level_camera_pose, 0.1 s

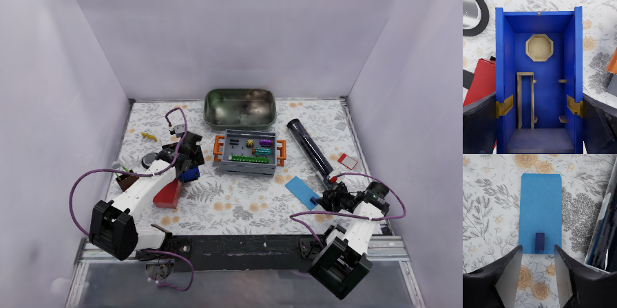R 331 888 368, -55 54 64, 76 0 65, 40. L -191 830 496, -22 73 65, 96 3 29, 82. Camera 975, -1 84 54, 100 1 0
R583722342445554564576500565040 L452707374478573565596503529082

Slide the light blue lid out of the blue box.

L448703383457566561582501557059
